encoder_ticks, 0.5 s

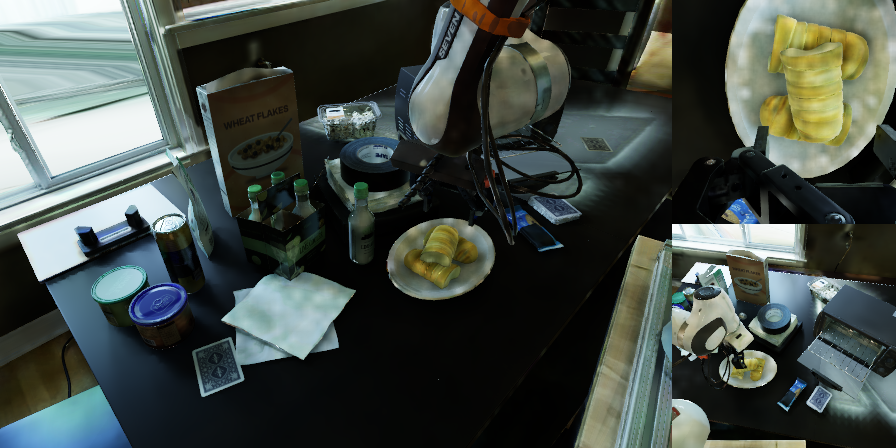R joints 62 20 -59 -156 33 164 61, 393 -70 118, 2 -14 -99, 100 5 1, 78. Camera 177 511 545, 51 -62 -59, -80 -60 -4
2749,2272,1378,275,2425,3914,2738,78

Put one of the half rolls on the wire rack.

2725,2313,1432,299,2482,3896,2789,78
